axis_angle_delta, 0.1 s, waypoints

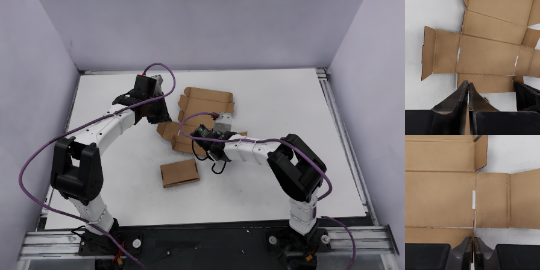R 331 -60 39, 66 -15 -73, -21 -98 0, 1. L 409 123 133, 54 -33 -78, -3 -93 38, 0. Camera -176 -4 969, 52 0 -85, -2 -100 -1

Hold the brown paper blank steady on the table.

right position: 0.3 -0.5 0.4; rotation: 0.27 0.93 0.23 9.5; gripper: 0.0
left position: 0.0 0.0 0.0; rotation: -0.11 -0.95 -0.28 0.9
